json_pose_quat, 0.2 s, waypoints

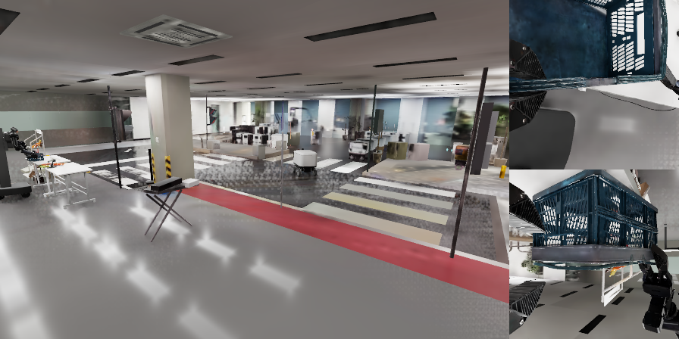R 332 -165 146, 37 93 -1, 0 1 100, 59. L 235 144 131, 8 -64 -77, -99 -16 2, 13. Camera -1186 -7449 1100, 77 60 -22, 62 -79 0
{"right": {"position": [0.332, -0.165, 0.146], "rotation": [0.135, 0.131, 0.697, 0.692], "gripper": 0.059}, "left": {"position": [0.235, 0.144, 0.131], "rotation": [0.230, 0.718, -0.607, 0.253], "gripper": 0.013}}

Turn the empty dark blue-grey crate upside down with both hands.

{"right": {"rotation": [0.135, 0.130, 0.697, 0.692]}, "left": {"gripper": 0.000}}
